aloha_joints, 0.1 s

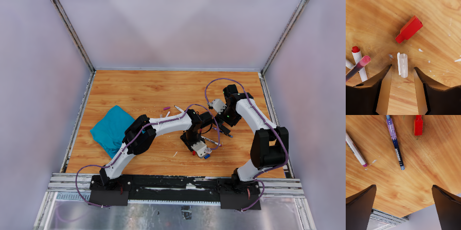R joints 9 91 68 -60 1 -41, 276 -284 92, 12 2 -99, 77 -64 8, 87. L joints -60 131 105 -63 12 87, 218 -76 15, -18 -11 -98, -55 84 1, 34. Camera -178 -12 970, 51 3 -86, 3 -100 -1
[-1.051, 2.281, 1.833, -1.107, 0.204, 1.510, 0.39, 0.162, 1.582, 1.181, -1.042, 0.013, -0.721, 1.00]

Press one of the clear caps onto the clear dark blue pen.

[-1.051, 2.281, 1.828, -1.101, 0.199, 1.509, 0.34, 0.162, 1.582, 1.181, -1.042, 0.013, -0.721, 0.96]
